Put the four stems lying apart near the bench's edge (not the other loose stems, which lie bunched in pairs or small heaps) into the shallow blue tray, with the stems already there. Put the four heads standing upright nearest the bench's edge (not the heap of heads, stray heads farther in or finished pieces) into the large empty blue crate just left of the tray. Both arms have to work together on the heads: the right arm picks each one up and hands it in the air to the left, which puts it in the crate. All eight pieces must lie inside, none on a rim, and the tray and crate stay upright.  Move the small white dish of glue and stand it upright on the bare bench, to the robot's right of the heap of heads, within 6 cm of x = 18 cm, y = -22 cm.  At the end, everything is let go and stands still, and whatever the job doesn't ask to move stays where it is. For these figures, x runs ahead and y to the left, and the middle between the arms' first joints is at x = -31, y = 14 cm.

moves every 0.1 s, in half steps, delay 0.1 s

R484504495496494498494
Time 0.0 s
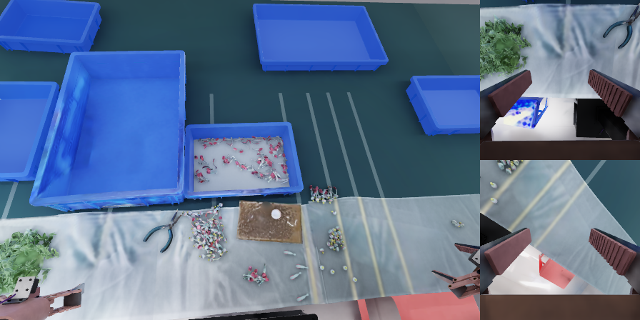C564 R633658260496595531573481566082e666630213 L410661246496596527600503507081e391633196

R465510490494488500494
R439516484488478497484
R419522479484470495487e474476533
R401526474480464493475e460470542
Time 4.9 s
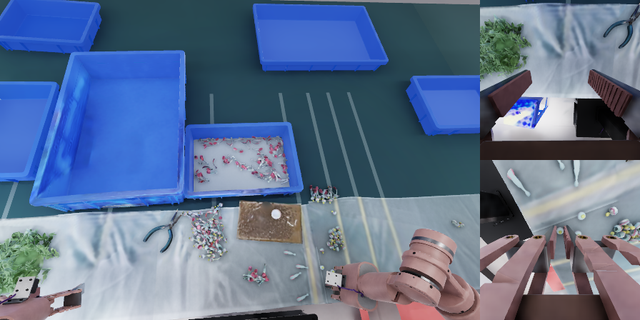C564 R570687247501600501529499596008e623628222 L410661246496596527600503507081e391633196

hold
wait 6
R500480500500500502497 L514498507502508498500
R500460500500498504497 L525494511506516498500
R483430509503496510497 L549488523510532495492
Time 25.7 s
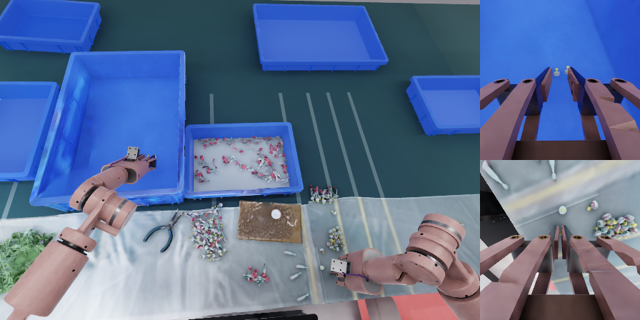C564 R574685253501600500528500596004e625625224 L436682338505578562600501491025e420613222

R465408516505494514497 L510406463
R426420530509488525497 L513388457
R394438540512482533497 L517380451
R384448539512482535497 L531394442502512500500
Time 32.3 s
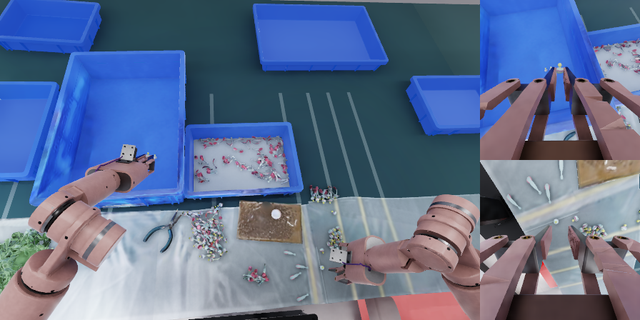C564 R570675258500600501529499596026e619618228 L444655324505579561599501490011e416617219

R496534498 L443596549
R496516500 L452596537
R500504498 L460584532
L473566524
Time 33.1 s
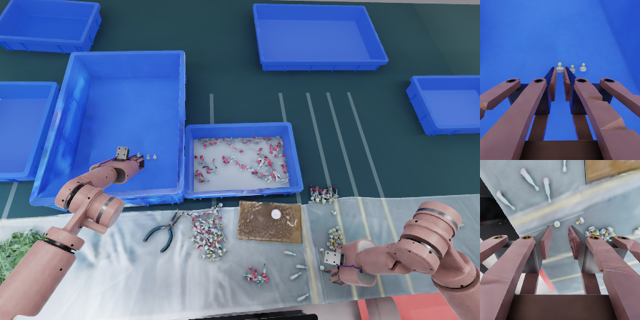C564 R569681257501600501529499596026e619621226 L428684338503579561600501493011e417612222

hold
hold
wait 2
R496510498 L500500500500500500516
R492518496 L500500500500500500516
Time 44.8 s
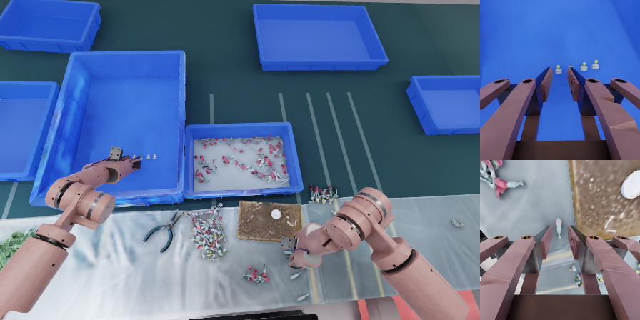C564 R545687266501600500526499597026e594604225 L423685337504580560600501492025e415610223

R498506500
R498504500500500500476
R500502500500500500478
R500500500500500500489
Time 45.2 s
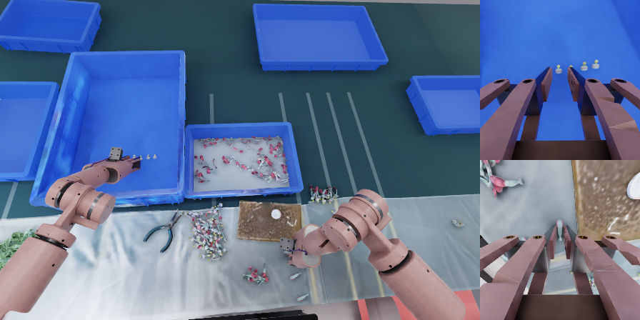C564 R545688266501600500525499597010e594604225 L423685337504580560600501492025e415610223

R500500500500500500494
R500500500500500500494
R500500500500500500494
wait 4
R500480502502506504494 L502480494
R500460504504510508494 L505462486
R499430516509518515494 L507432474
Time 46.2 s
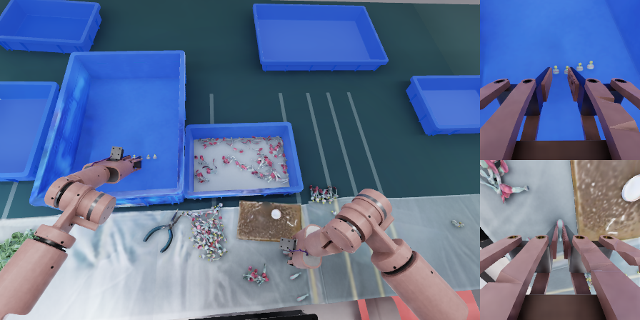C564 R544685266499600501528499596008e596606225 L425682336504580560600501492025e414612222

R497406524513526521494 L510406465
R493414554516536529494 L513386457
R488428577520546535494 L513380451
R486456601522550537494 L514394429496498500500
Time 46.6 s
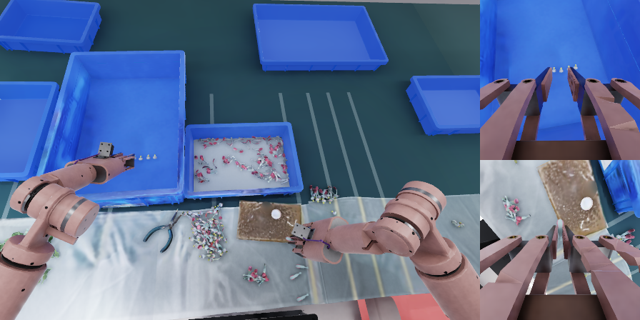C564 R543668274482597514550497586008e605611228 L427662328504580559600501492025e408615219

R481478615522552539494 L513408407490498501500
R481488619520552541494 L513444387480498501500
R481490621522552541494 L511472376472496498500
R481496617522554539494 L508488390476496499500
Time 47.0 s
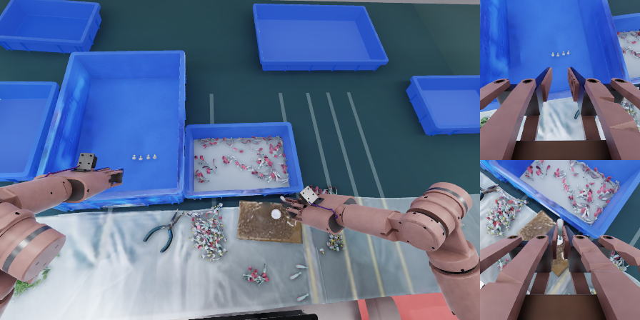C564 R538662300464584541580505560008e610618226 L429646306502587549600501495025e407614219

R480500609520552539494 L507494410482498499500
R477524589512534527494 L505500442488498499500
R476544573507518514494 L504498470494500500500
R477556553504508506494 L503500486
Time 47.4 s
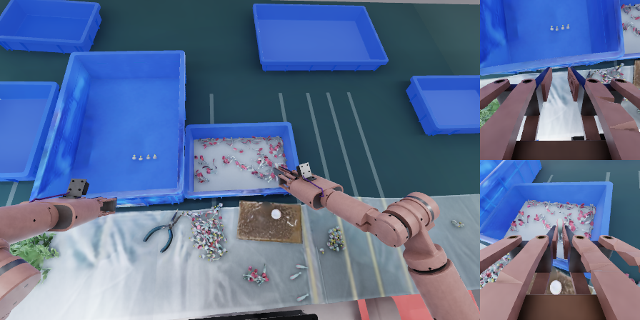C564 R534665322463569562592519534007e606622221 L430645290501592538600500497025e408614219

R478564537
R485554525
R489540515
R491530512
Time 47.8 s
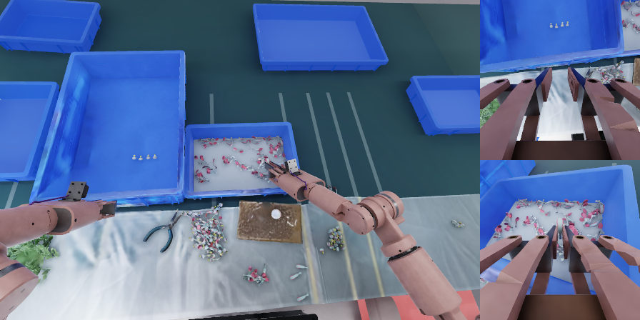C564 R531676330463567564592520533007e600615223 L430645289501593538600500497025e408614219

R494526508
R496514504
hold
hold
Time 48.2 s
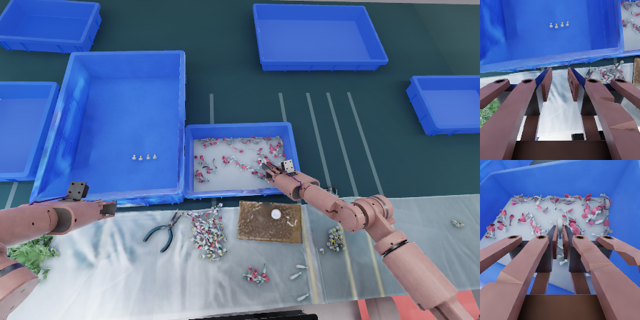C564 R530681331463567564592520532007e597609225 L430645289501593538600500497025e408614219

hold
hold
R500500500500500500514
R498498500500500500514
R500500500500500500512
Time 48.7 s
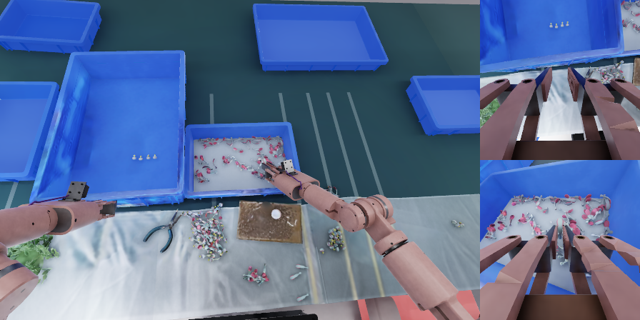C564 R529681331463567564592520533013e597608226 L430645289501593538600500497025e408614219

hold
hold
hold
hold
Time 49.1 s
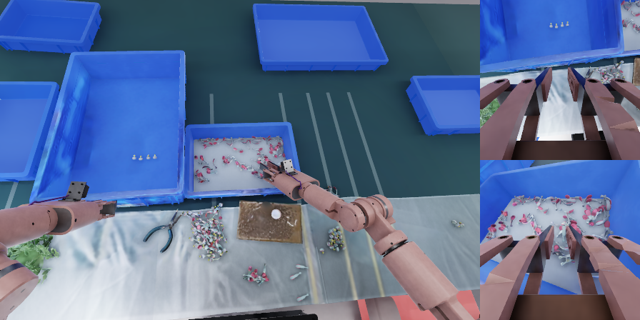C564 R529680331463567564592521533020e597609225 L430645289501593538600500497025e408614219

R504482492
R509466484
R518444469
R525422457
R528434439500484492500
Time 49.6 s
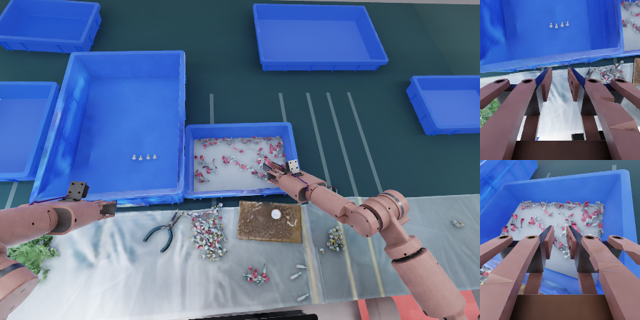C564 R531670326462567563592521532020e604618223 L430645289501593538600500497025e408614219

R528450426499470484500
R529478420496456474500
R527496419496444468500
R527506417496442466500
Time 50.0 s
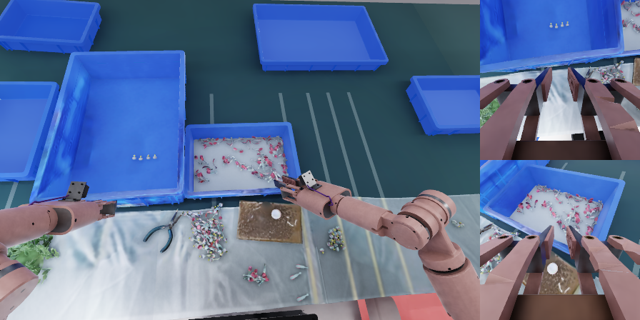C564 R537663309458575551582509556020e615622225 L430645289501593538600500497025e408614219

R525510413496442466500
R523510413494442466500
R525510413494442466500
R523510413494442468505
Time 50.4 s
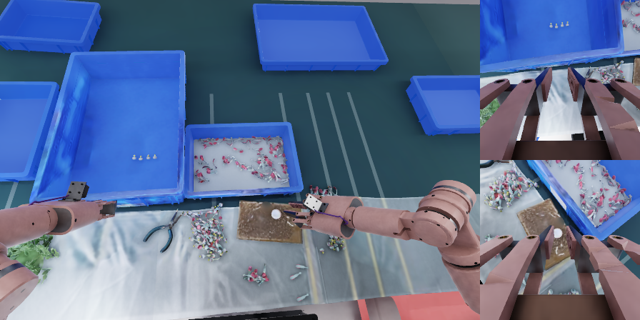C564 R542665290462588528550494587020e620617229 L430645289501593538600500497025e408614219

R523510413494442468505
R523510413496440466505
R523510413496440466500
R521510415494442466500
